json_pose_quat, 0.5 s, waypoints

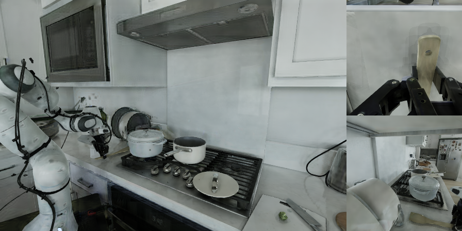R 254 331 23, 16 6 -99, -40 92 0, 24. Camera 69 -796 477, 54 83 -17, 84 -55 0
{"arm": {"position": [0.254, 0.331, 0.023], "rotation": [0.083, -0.202, 0.976, 0.015], "gripper": 0.024}}

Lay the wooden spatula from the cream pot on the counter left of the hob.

{"arm": {"position": [0.258, 0.331, 0.014], "rotation": [0.090, -0.201, 0.975, 0.017], "gripper": 0.000}}
